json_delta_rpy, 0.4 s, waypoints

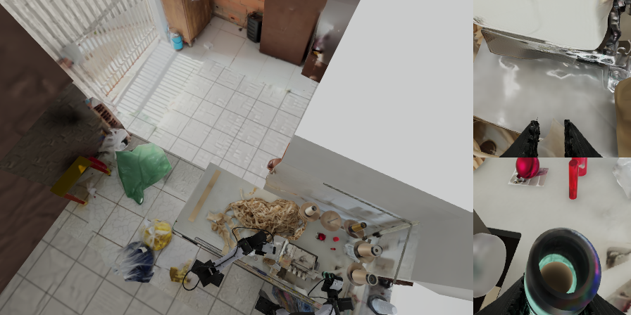R 335 -442 90, 78 24 -57, 24 -97 -8, 27. L 309 -50 141, 19 -70 -68, -96 -26 1, 19. Camera 200 122 1762, 32 16 -94, 46 -89 0

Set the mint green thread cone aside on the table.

{"right": {"position": {"x": -0.3, "y": 1.5, "z": -0.7}, "rotation": {"roll": 0.0, "pitch": -0.7, "yaw": -0.1}, "grip": 0.18}, "left": {"position": {"x": -0.7, "y": -0.2, "z": 0.8}, "rotation": {"roll": -0.2, "pitch": -0.1, "yaw": 0.1}, "grip": 0.07}}
